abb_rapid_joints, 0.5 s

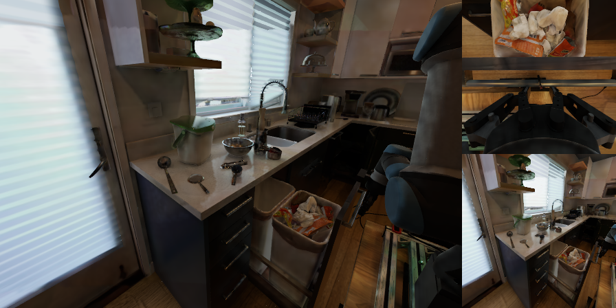R joints -257 -63 146 -175 -82 -76, 245 -300 -81, 15 1 -99, -1 -100 -1, 44. Camera 238 585 432, 62 -69 -37, -74 -67 2
MoveAbsJ [-256.7,-62.9,145.9,-174.6,-81.6,-76.0], vmax, fine, tool0;
g_MoveTo 43.6;

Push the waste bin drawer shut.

MoveAbsJ [-252.5,-61.3,143.3,-175.3,-79.4,-71.6], vmax, fine, tool0;
